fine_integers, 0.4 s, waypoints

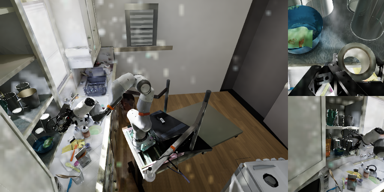R 577 -82 420, 70 -25 -67, -34 -94 -1, 58. Camera 330 841 1250, -33 -74 -59, -91 41 0
57733,-8180,42006,27168,-4858,12069,5800

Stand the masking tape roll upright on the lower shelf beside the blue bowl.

60470,-8329,41883,27198,-4284,12270,1844
